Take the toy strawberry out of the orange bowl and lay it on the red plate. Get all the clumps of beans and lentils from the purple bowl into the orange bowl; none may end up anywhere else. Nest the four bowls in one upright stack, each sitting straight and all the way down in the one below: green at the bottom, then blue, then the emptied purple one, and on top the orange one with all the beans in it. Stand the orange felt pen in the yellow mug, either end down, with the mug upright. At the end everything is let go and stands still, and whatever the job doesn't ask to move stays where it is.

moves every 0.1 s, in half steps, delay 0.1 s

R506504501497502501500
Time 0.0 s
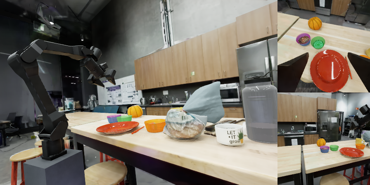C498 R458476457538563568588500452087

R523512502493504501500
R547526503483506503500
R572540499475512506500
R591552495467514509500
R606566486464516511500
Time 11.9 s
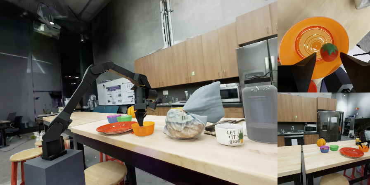C498 R498536416496594467501467405053

R501508498
R499508497
R498508499
R501508498
R503508499
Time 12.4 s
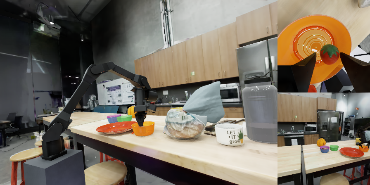C498 R498537416496595468501468405053

R501510498
R500506500
hold
hold
hold
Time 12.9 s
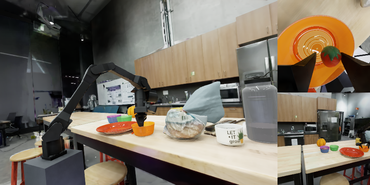C498 R498539416496595468501468405053

hold
R502500501500500500481
R502500501500500500481
R500500500500500500493
R500500500500500500495
R500500500500500500495
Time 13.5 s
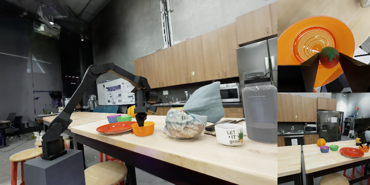C498 R499539416496595468501468405039

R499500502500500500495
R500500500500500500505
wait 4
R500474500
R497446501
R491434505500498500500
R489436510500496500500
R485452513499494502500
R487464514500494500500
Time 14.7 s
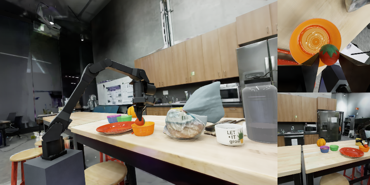C498 R497526417497595468503468405032

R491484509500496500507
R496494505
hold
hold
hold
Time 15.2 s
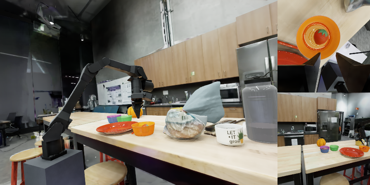C498 R496523419498595468506468405034

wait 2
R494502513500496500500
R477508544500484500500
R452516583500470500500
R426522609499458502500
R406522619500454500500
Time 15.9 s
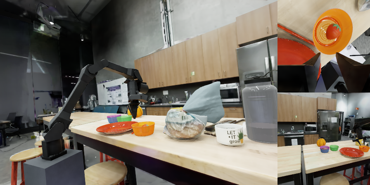C498 R490525430502594467519468407034

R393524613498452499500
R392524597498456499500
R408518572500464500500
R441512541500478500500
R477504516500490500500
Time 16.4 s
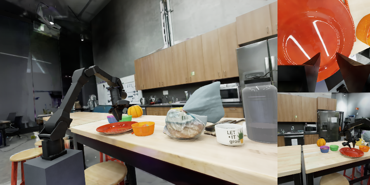C498 R466530454514594470551467421034

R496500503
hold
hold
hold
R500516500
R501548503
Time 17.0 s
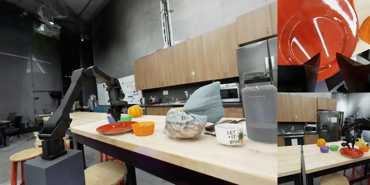C498 R464530455515594470553467422034

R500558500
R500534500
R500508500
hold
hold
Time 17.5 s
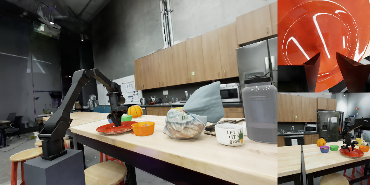C498 R464538455515594471553467422034

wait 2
R504478500502502501524
R509458495502506501524
R518452491504510500512
R522456486504514500500
R516476490502510501500
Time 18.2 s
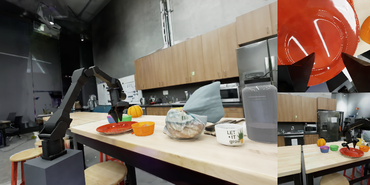C498 R467531454513595472550469419059

R504492500
hold
hold
hold
R510500494502506501500
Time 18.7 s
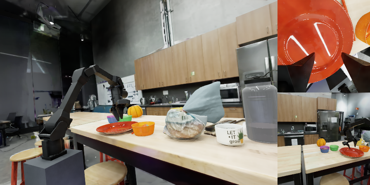C498 R468529453512595471547469417059

R536500480508520502500
R566500458514540502500
R592500437521556503500
R607496418526566501500
R610496404527570499500
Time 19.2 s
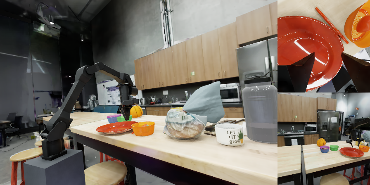C498 R482529443503598480520480404059

R602492398525570499500
R585492401523562498500
R564492417518548495500
R537496449511528496500
R514496480504512500500
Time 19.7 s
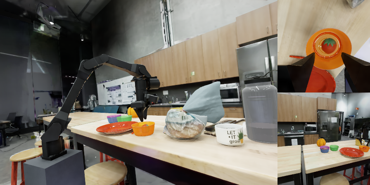C498 R503528420500600498468498405059

R502500496
hold
hold
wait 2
R501516503
R503558504500504500500
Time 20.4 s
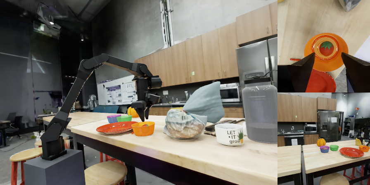C498 R504528419500600499465499406059

R499590502500508500500
R497580501500508500500
R497538501
R500508500
hold
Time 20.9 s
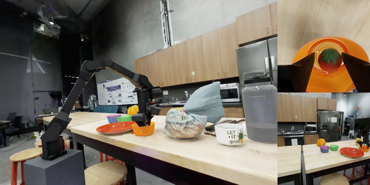C498 R504542419501600499461500408059

hold
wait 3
R500500500500498500479
R500498500500498500479
R502498501500500500493
R500500500
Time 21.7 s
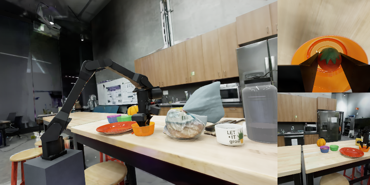C498 R503542419500600499462499408041

hold
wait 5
R500478500
R496458500
R490440506500496500500
R485434513500494500500
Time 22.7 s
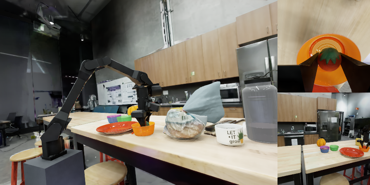C498 R503536420500600499462499408041

R479434521501492498500
R474438523501490498500
R471448524500490500500
R473458525500490500500
R484478515500494500500
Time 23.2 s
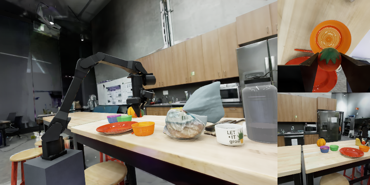C498 R498521425500600499468499405041

R494492504
hold
hold
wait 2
R489510519500494500500
R462534562500478500500
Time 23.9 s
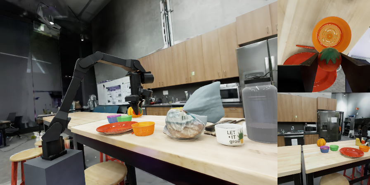C498 R496520426500600499471499404041

R420564608500460500500
R381584630500448500500
R362586618500446500500
R369572589500452500500
R412546551500468500500
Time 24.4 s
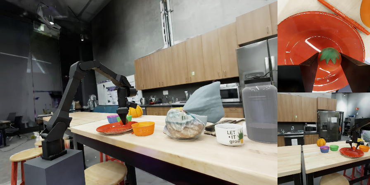C498 R471536451500600499508499400041

R463520518500486500500
R495504502
hold
hold
hold
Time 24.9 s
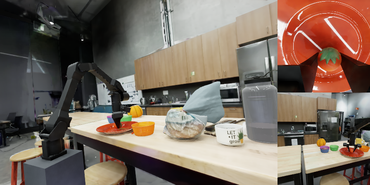C498 R464540455500600500517500401041

hold
R499500502501500498518
R500500500500500500518
R500472500500500500509
R501444503
R500424509502496496500
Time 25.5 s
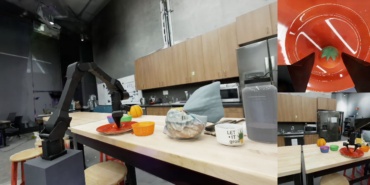C498 R464537455501600500517500402059

R498420513504492497500
R499426521504488495500
R499434526507486494500
R501450527507486494500
R502462528507486494500
